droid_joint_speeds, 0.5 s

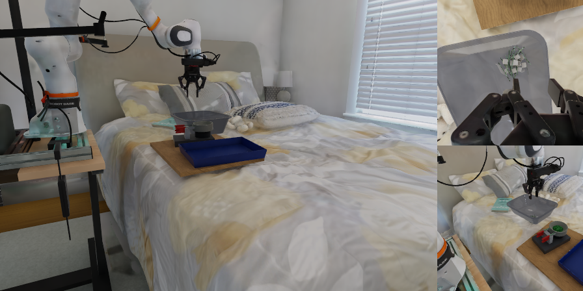R joints -25 18 34 -121 -14 135 -64, 564 83 225, -1 0 -100, -99 14 1, 46. Camera 164 -1309 344, 35 90 -25, 93 -36 0

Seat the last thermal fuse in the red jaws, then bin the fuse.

[0.00, 0.00, 0.00, 0.00, 0.00, 0.00, 0.00, 0.49]
